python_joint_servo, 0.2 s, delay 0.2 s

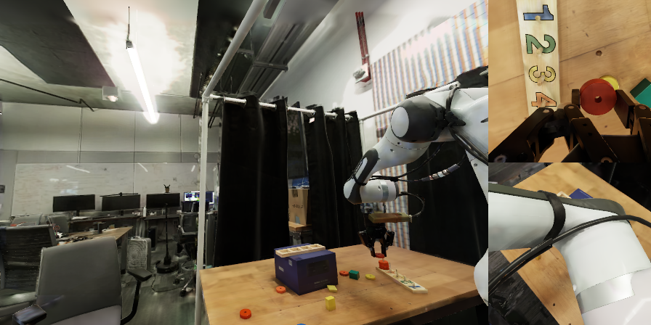R joints -23 12 -10 -116 2 129 -7, 497 -326 106, 1 -2 -100, 46 89 -1, 36. Camera -67 520 395, 90 -41 14, -41 -91 -4
arm.servo_j([-0.402, 0.202, -0.183, -2.017, 0.028, 2.248, -0.130])
arm.gripper.move(0.036)

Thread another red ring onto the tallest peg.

arm.servo_j([-0.499, 0.470, -0.186, -1.648, 0.094, 2.124, -0.266])
arm.gripper.move(0.000)
